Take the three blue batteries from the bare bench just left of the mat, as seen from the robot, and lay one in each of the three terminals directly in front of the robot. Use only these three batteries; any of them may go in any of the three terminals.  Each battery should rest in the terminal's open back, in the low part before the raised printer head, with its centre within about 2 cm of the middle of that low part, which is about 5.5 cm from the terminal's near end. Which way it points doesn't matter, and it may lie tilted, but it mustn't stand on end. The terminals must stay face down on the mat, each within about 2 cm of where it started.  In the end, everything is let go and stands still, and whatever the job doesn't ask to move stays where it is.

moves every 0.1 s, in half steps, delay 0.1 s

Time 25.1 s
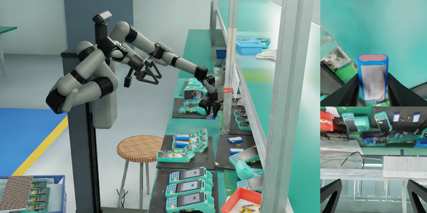C519 R505606626579560489513501599089e407620603 L573685728500600499421501562035e498605772

L439478424504526501490
L433488403502532501490
L430488392502538499490
L432486384502540499490
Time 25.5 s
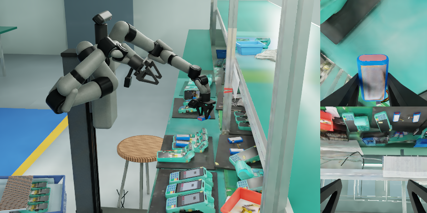C519 R505606626579560489513501599089e407620603 L559684711499600500436499577035e498604772

L427486379501540498490
L428488377501540498490
L427490379502538499490
L427490379502540499490
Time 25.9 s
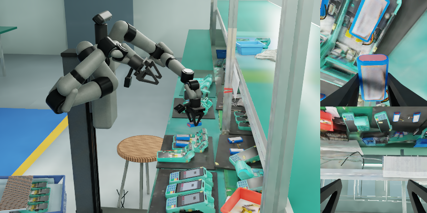C519 R505606626579560489513501599089e407620603 L546684691499600500455500589035e501605765

L423488377501540498490
L423488377501542498490
L422490377501542498490
L423494377502538499490
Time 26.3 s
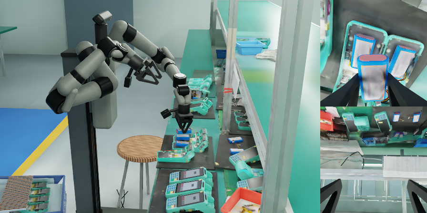C519 R505606626579560489513501599089e407620603 L531683667499600499480501598035e504609752

L424496384502534499490e509502398
L432510399502526499490e503500405
L443518410501518498490
L469530443501508498490
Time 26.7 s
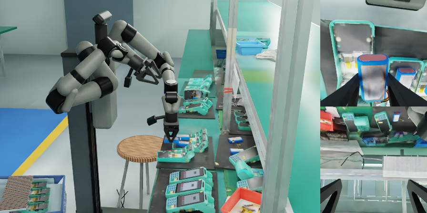C519 R505606626579560489513501599089e407620603 L516685644500600501500499600035e505612734

L482538468
L492526491
L502510501
L504498499
